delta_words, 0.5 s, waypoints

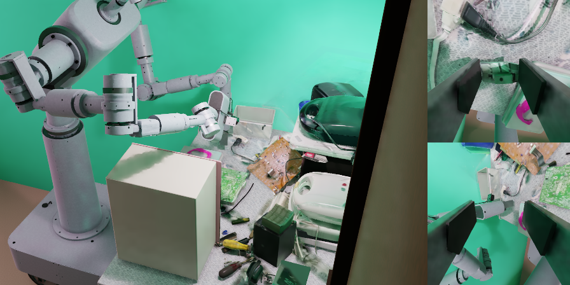R 42 1028 1525, 27 64 72, -22 77 -60, 60. L 41 1243 1732, -1 100 0, -4 0 -100, 46. Camera 1293, 0 59 81, 100 0 0

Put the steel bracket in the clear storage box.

R right 2 up 1 near 2 tipaway 0 L right 30 up 80 away 20 ccw 16 tipright 1 close 6
